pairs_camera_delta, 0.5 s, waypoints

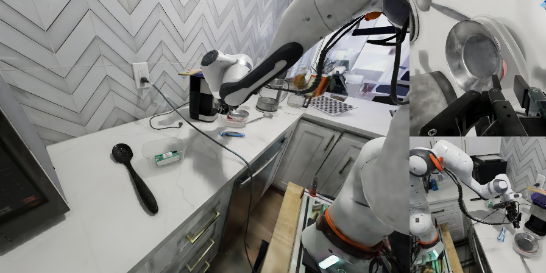R 135 -135 804, 35 39 85, -51 84 -18, 23. Camera 408, 6 -85 -53

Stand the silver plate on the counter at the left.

position x=+21 y=+23 z=+42 rotation rx=-0.3 ry=-0.2 rz=+0.1
